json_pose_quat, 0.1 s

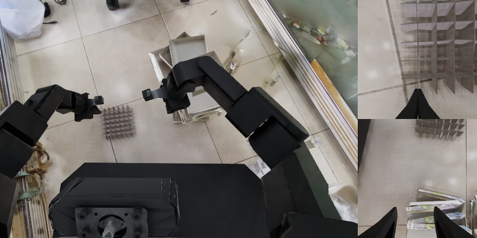R 385 -1 214, -16 31 -94, 95 32 -6, 43. L 415 299 42, 7 -41 -91, -99 -16 0, 0. Camera 112 -45 934, 30 1 -95, 2 -100 0
{"right": {"position": [0.385, -0.001, 0.214], "rotation": [0.157, -0.579, -0.796, -0.079], "gripper": 0.043}, "left": {"position": [0.415, 0.299, 0.042], "rotation": [0.137, 0.744, -0.633, 0.165], "gripper": 0.000}}

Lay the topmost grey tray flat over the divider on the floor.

{"right": {"position": [0.402, -0.032, 0.232], "rotation": [0.151, -0.573, -0.802, -0.071], "gripper": 0.044}, "left": {"position": [0.408, 0.325, 0.041], "rotation": [0.129, 0.749, -0.632, 0.154]}}
